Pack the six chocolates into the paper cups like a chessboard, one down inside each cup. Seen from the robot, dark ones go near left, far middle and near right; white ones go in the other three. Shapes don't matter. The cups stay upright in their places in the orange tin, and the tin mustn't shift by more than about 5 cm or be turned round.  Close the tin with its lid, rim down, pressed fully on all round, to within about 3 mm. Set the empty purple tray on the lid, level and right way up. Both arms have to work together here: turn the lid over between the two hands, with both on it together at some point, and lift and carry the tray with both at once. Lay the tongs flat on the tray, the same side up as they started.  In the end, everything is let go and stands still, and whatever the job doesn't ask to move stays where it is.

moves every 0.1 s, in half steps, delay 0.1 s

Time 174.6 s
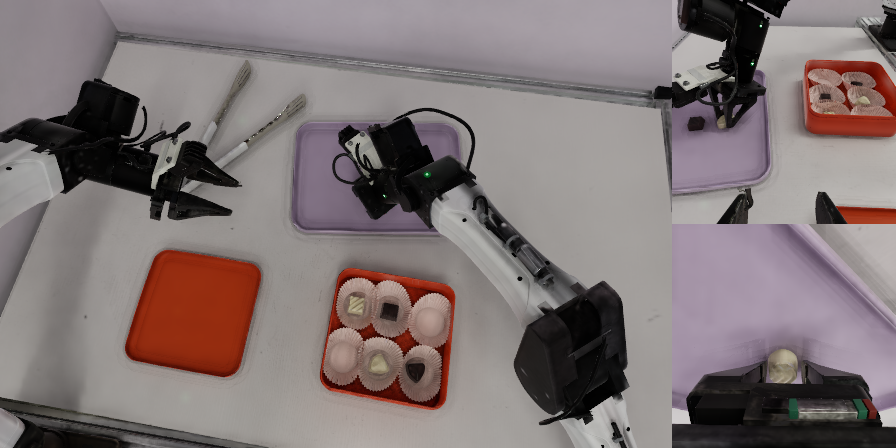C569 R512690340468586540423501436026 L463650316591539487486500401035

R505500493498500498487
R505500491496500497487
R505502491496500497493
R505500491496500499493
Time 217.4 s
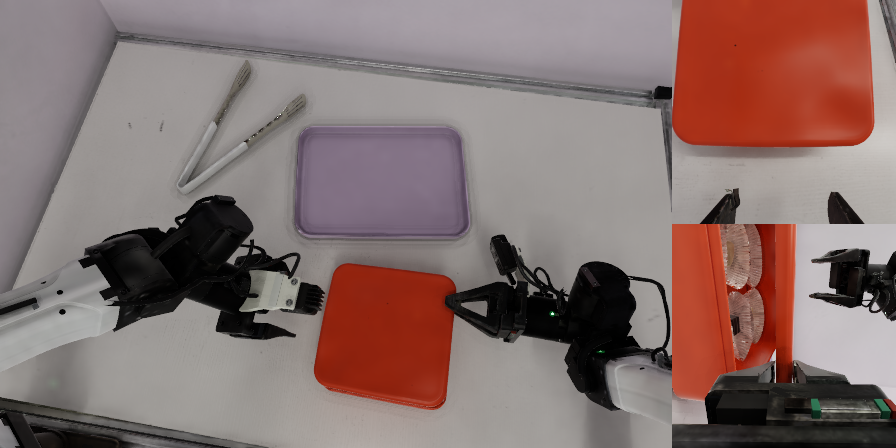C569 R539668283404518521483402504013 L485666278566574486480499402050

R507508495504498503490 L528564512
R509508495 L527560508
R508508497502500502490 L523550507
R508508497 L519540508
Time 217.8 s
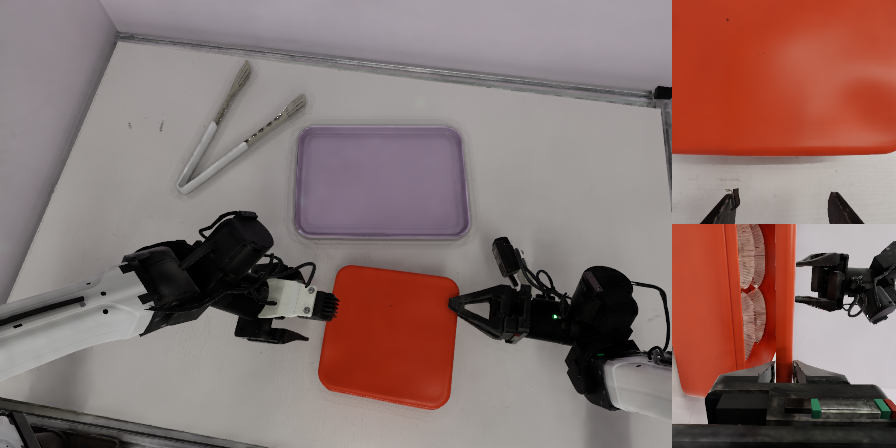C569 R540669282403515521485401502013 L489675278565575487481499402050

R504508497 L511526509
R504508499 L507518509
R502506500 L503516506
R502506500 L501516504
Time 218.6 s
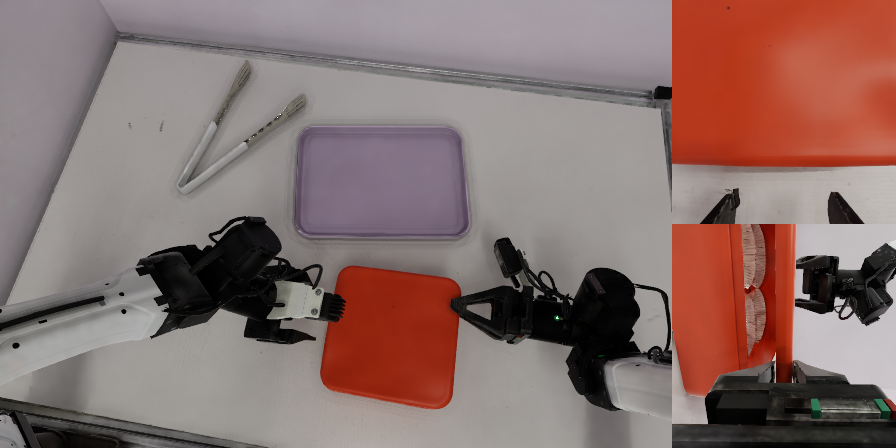C569 R540670282403515521485401501013 L491679278565575488482500402050

R502504500
hold
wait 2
R500502500500500500514 L508498499
R500502500500500500510 L514498498
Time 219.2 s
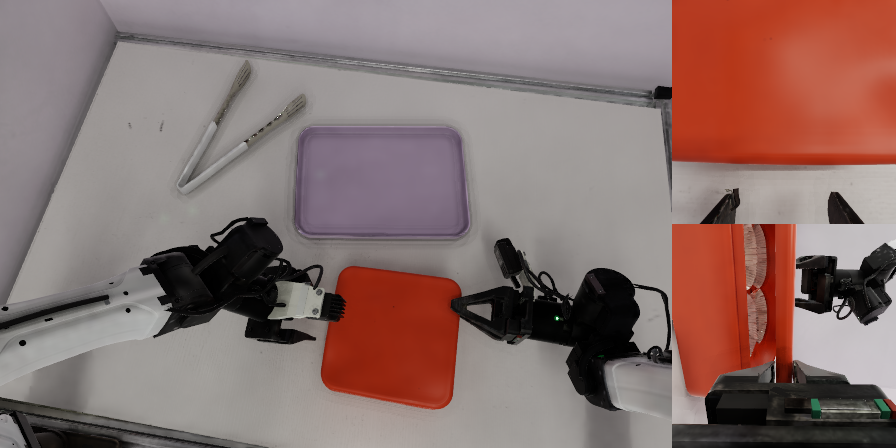C569 R541670282403515521485401501013 L491679279565575488482500402050

R506502499500500500509 L520498497
R510500497 L526494499
R518500496 L527486502
R521500493 L525480509503500494500
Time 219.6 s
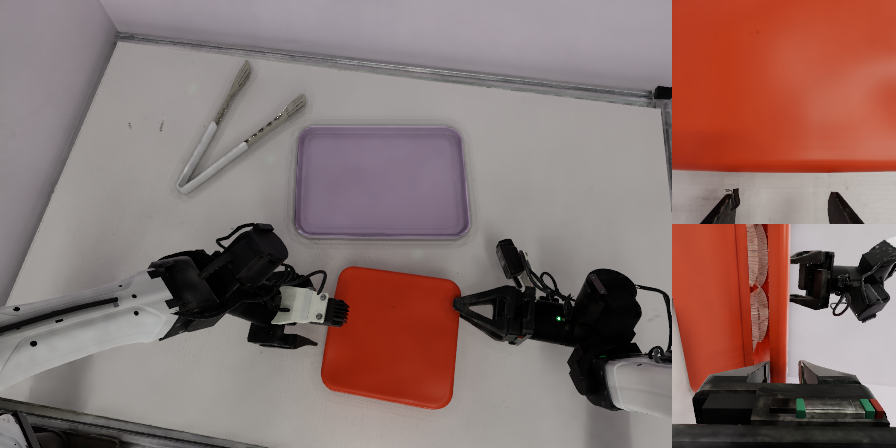C569 R542671282403515521485401502023 L491682277563576487482498402050

R525498491 L524474511505500493500
R525498489 L520476511505500493500
R532490486501496496500 L520476511503500494500
R540480484501494494500 L519476509503500494500
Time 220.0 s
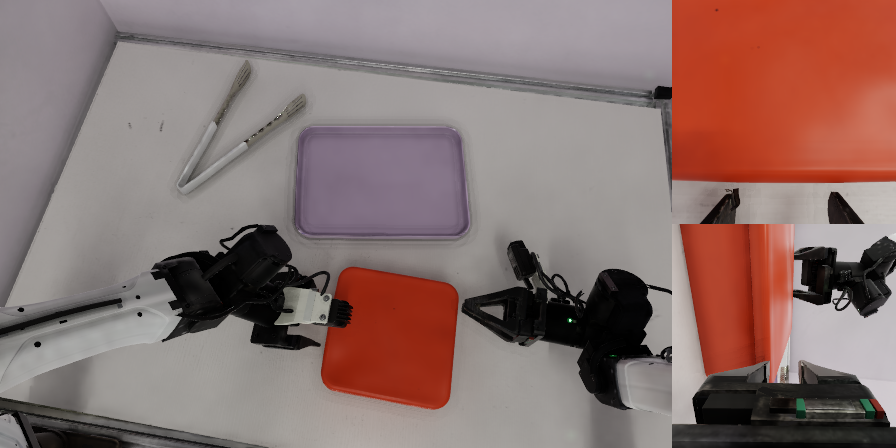C569 R546672282404515523485401502023 L492682277564576487482498402050

R537468493503496463500 L519476509503500494500
R531460504506494437500 L519478509503500496500
R519466506502496409500 L519478509503502496500
R518480500497500387500 L517480508
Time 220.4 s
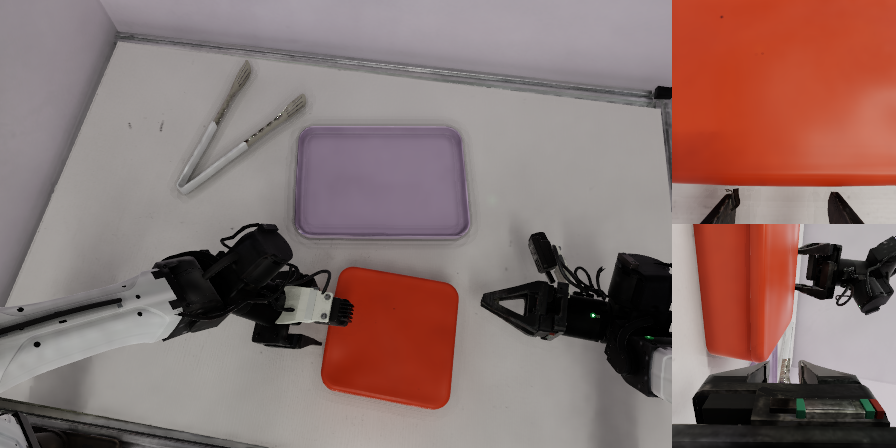C569 R553666285407526525472404496023 L494680278565575488482499402050

R521488493493502372500 L506492501
R524490485490502364500
R536496483490506364500 L497502496
R550506483488510368500 L497502496
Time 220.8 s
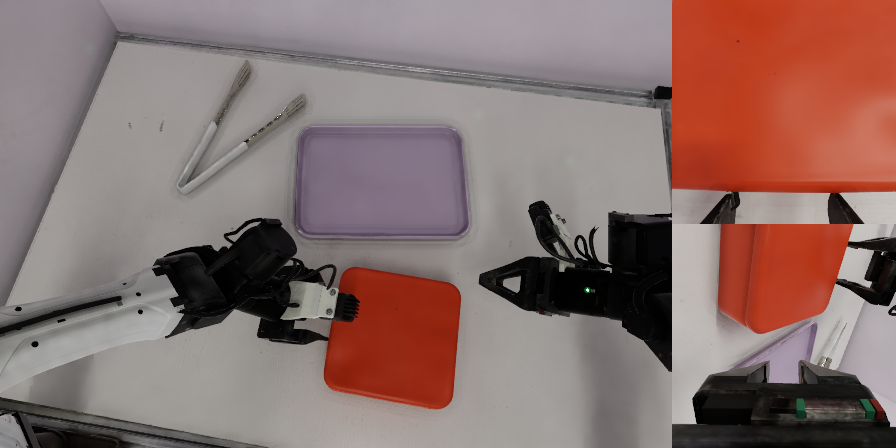C569 R551660289429564527432428492023 L495678278566574488482500402050

R559510486489514374500 L484494500499500496500
R562500494492512380500 L468488504499500490500
R560502494493512402500 L454480506493500465500
R559500492494514422500 L446468505490502439500
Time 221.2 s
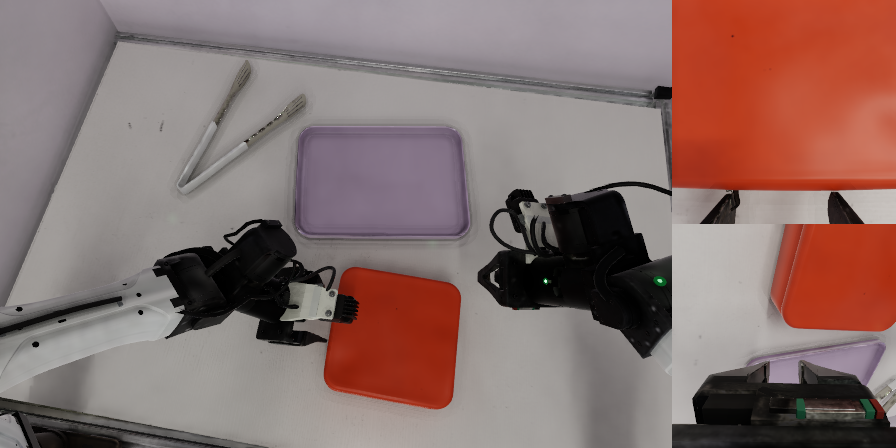C569 R552659290471592528404472492023 L494679277566574487482499402050

R553498487495512448500 L459456512491502433500
R543490488497512466500 L485442512497504434500
R527486492499508478500 L509436507503506449500
R517486494500506486500 L512446498505508463500
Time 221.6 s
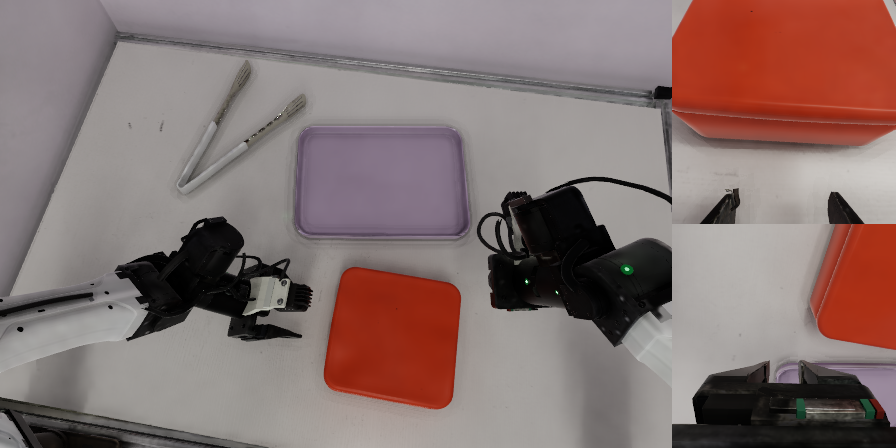C569 R557661289493596526400494495023 L486680280580558485485496401050

R512484496502506488500 L504460497503506477500
R510486497501504490500 L499472494502504486500
R508486497501504492500 L493480493501502490500
R504490499 L493482493501500492500
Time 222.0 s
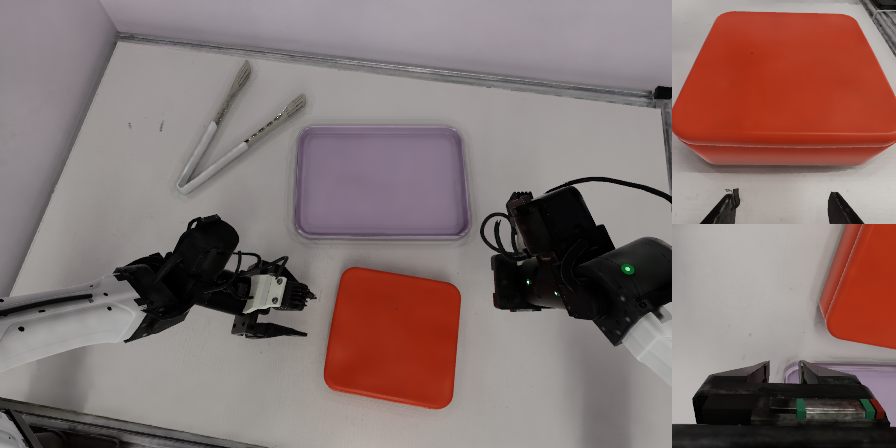C569 R559660289498597526400499496023 L488676279585550484482499402050

R504498497 L493484495501500494500
L496486501
L497492504
L496500503
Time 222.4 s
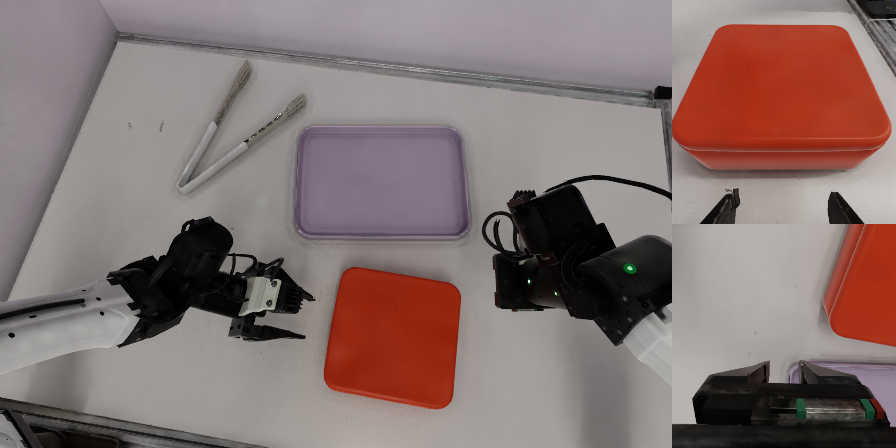C569 R559659289500597526400501498023 L488674278586547484481501402050

L496506501
L498504498
hold
hold
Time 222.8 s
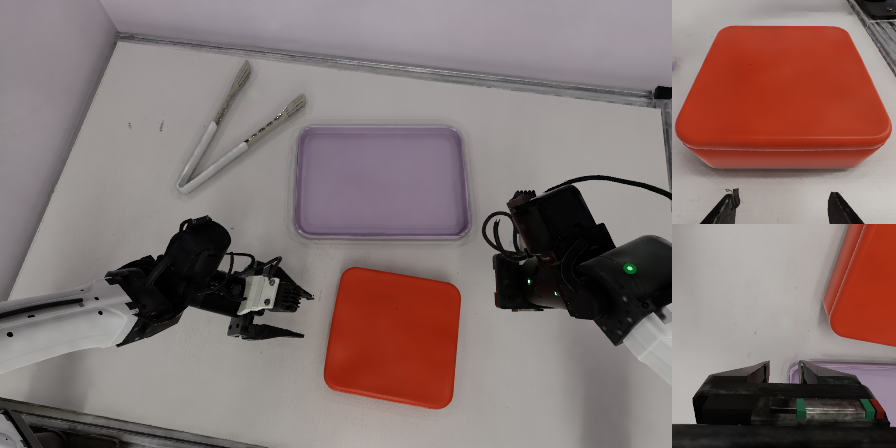C569 R559659289500597526400501498023 L487674279587547484481501402050

R498500500500498502508 L499502520495486505480
R498502500500498502508 L497502541491470509480
R504496518502500502505 L495500579484442518487
R511492535506500501500 L491498614481420525500
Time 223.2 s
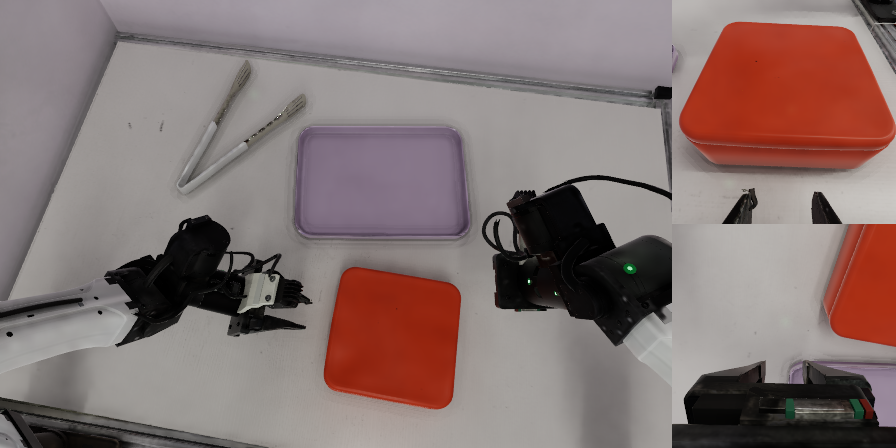C569 R559659289500597526400501498030 L487674280586549487487497401030

R523482578512498500500 L490494639480404529500
R538472616518498502500 L492490652478394533500
R546468649522498501500 L491488659478390533500
R545470657524496501500 L485494655477388535500
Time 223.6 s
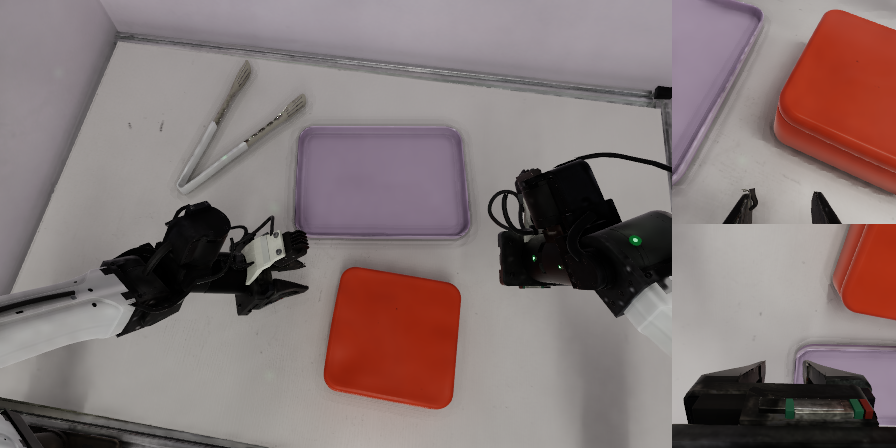C569 R563657299501595530400501499030 L486673297579559515527488405030

R523492658522494501500 L476510649473388538500
R505512657518494502500 L467532642467386543500
R477542642512496502500 L462540634466386545500
R459564631508500503500 L457538629466388545500
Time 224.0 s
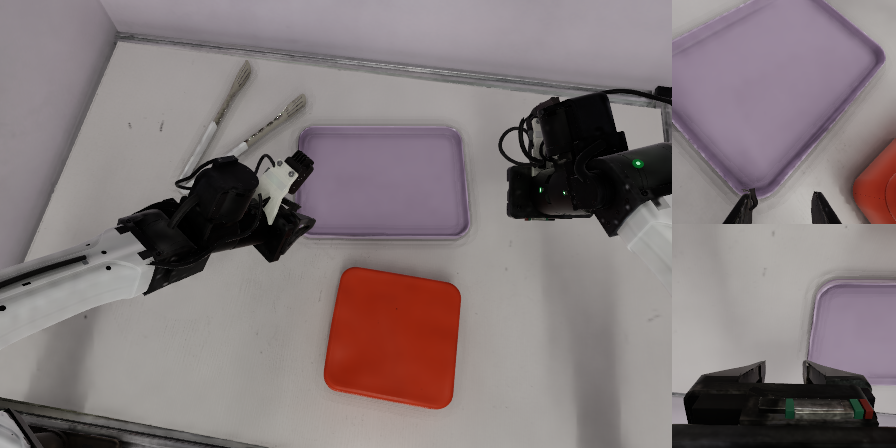C569 R566658326501592538400501500030 L486669323553572545576484437030

R453570603 L453534615468392545500
R449564584504502503500 L447532604470396544500
R457540556504504503500 L443536570473414540500
R467518543506504501500 L441538542477434537500
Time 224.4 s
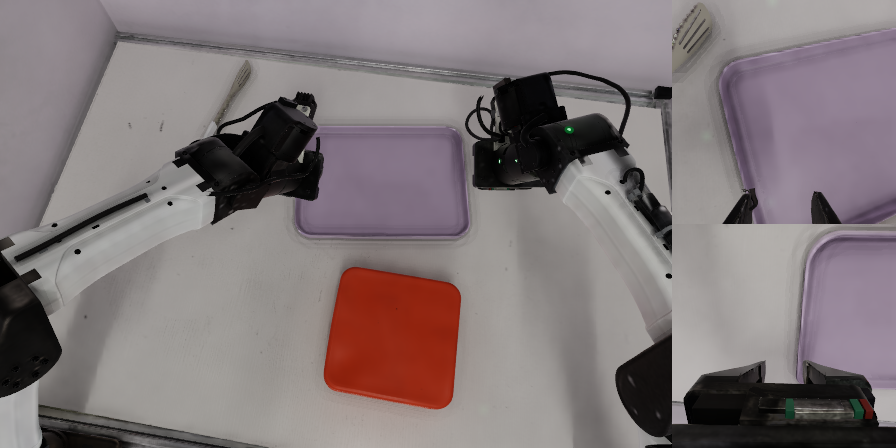C569 R560671338501593538400501500030 L488668340526582551595487473030

R487502522504504501500 L437540509480456533500
R499494510 L443530500488472528500
R507494505 L453524496493482521500
R508494503 L466518501498490518500
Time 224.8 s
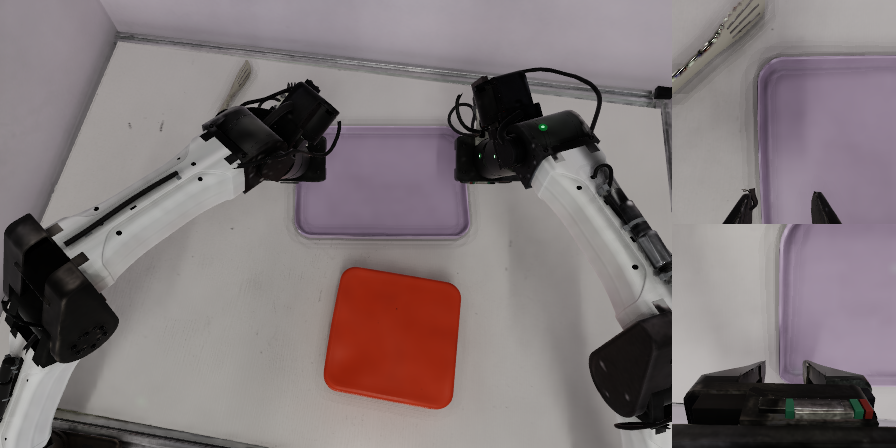C569 R556673341500592539400500500030 L484671342508589546600494494030

R508494503 L477512507502492514500
R508494503 L479510511504494514500
R508494503 L483510510504494512500
R506494503 L489510508503496508500
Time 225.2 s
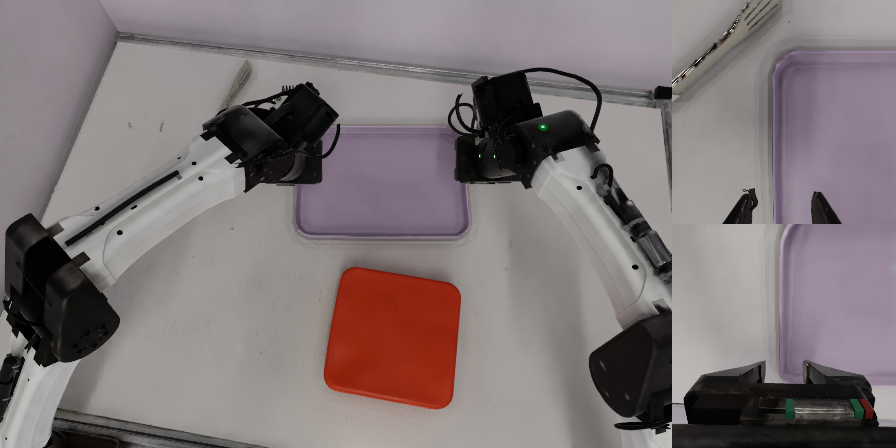C569 R556673341500592539400500500030 L482672342504589546600498496030

R506494503 L493508505
R504494503
R504498503
R504498503
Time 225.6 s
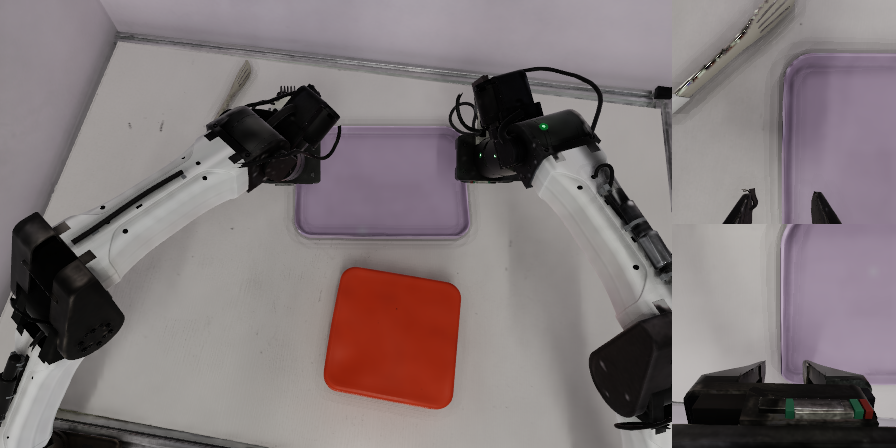C569 R556673342500592539400500501030 L480673343500588547600501498030

hold
hold
hold
R498504498
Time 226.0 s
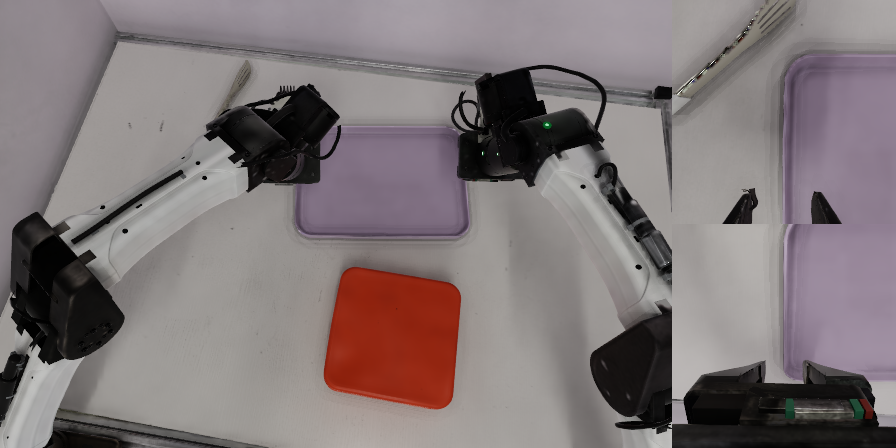C569 R557672342500592540400500501030 L480673343500588547600501498030

hold
hold
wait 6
R498522500 L499520496
R498540500 L499540496
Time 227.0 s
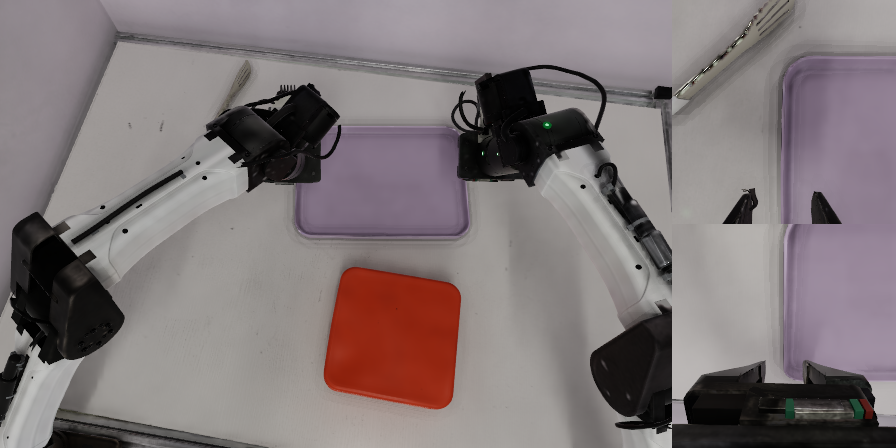C569 R557672342500592540400500501030 L481673344501588547600500498030

R498564500 L499562496
R496576503 L502568500
R495568511 L507560505
R494556515506500501500 L507556505
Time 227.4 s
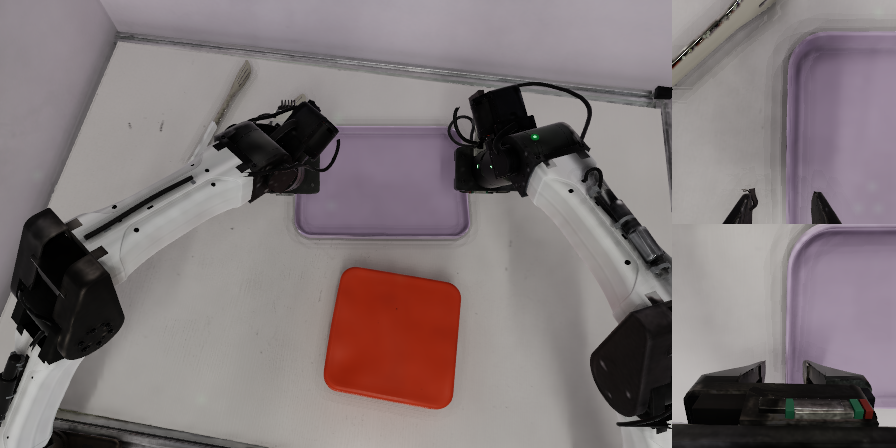C569 R558683340502593536400501501030 L480682342500589546600501498030

R492542519508500501500 L507548505
R494536515506500501500 L504542503
R495528511 L504532503
R495524507 L502526500
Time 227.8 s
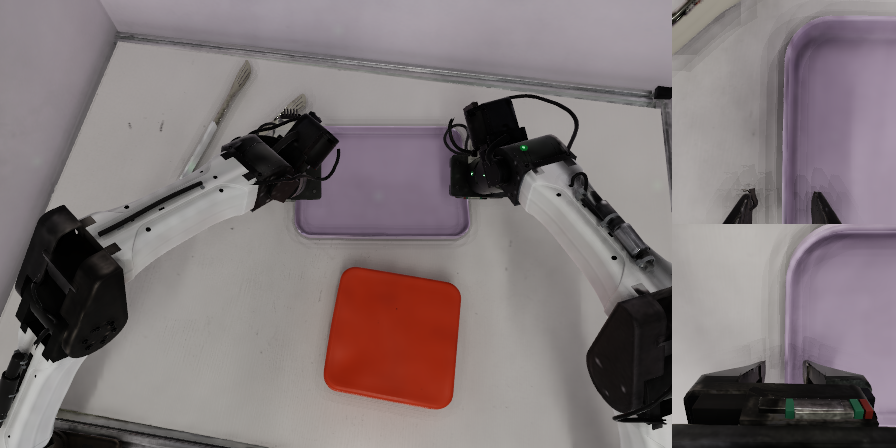C569 R557688341501592538400501501030 L481687343501588547600500498030

R497518504 L500522498
R496514503 L497518496
R496512503 L497516496
R496512503 L497516496
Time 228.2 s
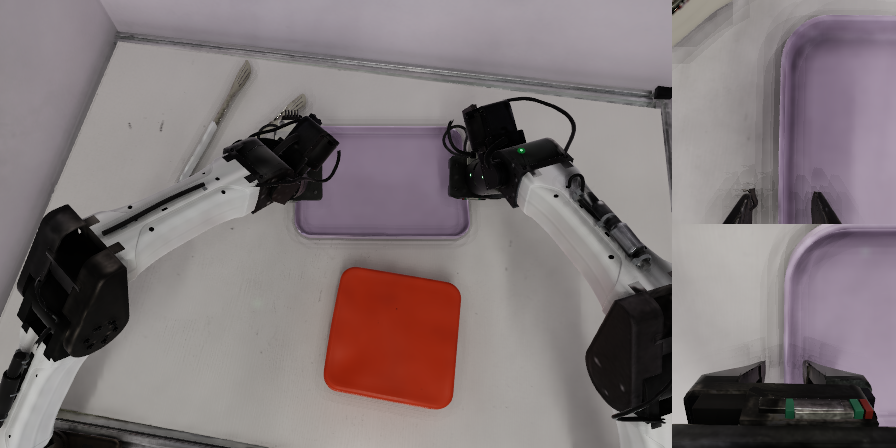C569 R557688342501592539400501501030 L481688344501588548600500498030

R498510500 L497516494
R498508500 L497516494
R498504500 L497516494
L497512496
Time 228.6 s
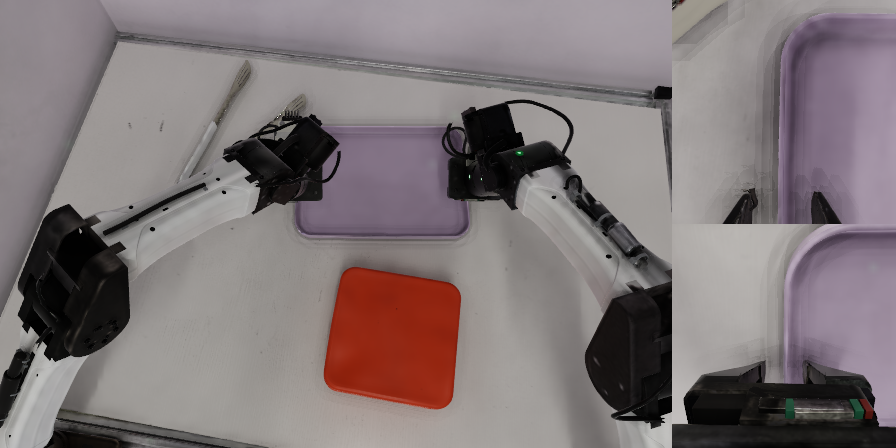C569 R557690342501592539400501501030 L481689343501588548600500498030

L500506498
hold
hold
R500498500500500500470 L500500498500500500470
